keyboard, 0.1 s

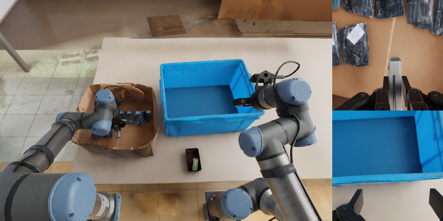R 361 672 464, -2 89 46, 100 0 4, 87. L -258 970 489, 0 100 -1, 99 1 13, 19. Camera 1081, 2 84 54, 100 -2 0

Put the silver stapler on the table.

L> f1 x19
